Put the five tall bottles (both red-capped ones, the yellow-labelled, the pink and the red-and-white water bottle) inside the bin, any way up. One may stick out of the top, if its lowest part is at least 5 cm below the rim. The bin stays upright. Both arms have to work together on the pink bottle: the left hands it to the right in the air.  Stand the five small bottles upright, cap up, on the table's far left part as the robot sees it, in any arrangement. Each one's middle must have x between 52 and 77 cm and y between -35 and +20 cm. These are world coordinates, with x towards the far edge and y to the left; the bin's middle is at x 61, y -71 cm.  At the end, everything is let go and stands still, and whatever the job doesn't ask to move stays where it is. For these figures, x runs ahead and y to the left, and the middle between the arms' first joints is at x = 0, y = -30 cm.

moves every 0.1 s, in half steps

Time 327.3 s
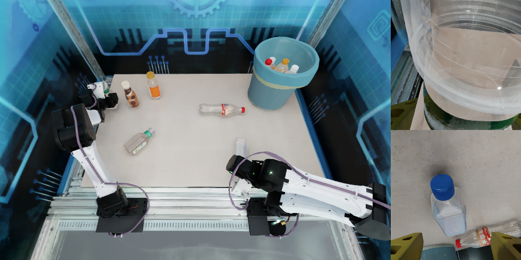C560 R549689317494586550405480523055 L384695418496542591599493507056

R504502488 L498496516520506501490
R505502491 L496494514518504501490
R507502493 L496494514518504501490
R507504495 L496494514518504501490
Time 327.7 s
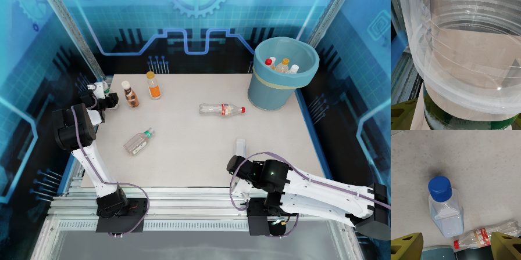C560 R548689317492586550405478522055 L384695419497541591599493507056

R507502497 L496494514516504500490
R507502497 L498494512516504500490
R506502499 L499492510514504502490
R504502499 L499490510512504502490
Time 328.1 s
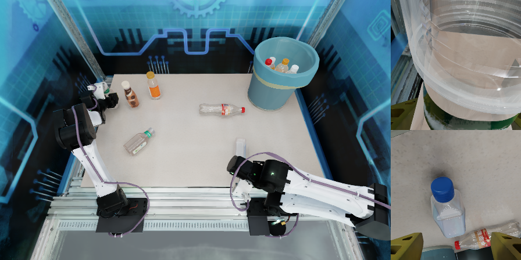C560 R549689316493587549405479522055 L384696419498538593599492506056

L499490506510502503490
L499490506508502503490
L499490504
L500492502
